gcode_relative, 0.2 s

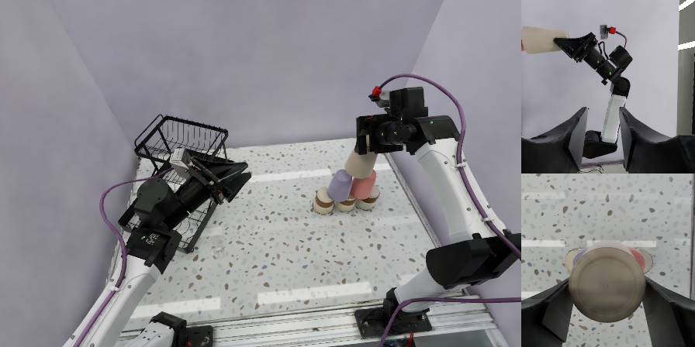R 401 -291 325, 72 2 -69, 2 -100 0, 68. L 265 77 428, 64 -76 10, -3 10 99, 34. Camera -108 56 873, 63 -3 -78, -9 -100 -3

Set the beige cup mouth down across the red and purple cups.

T1 G91 G1 X0.0 Y-0.2 Z0.4 A0.0 B0.0 C0.0 S27.7
T2 G91 G1 X0.0 Y0.0 Z0.0 A0.0 B0.0 C0.0 S33.9
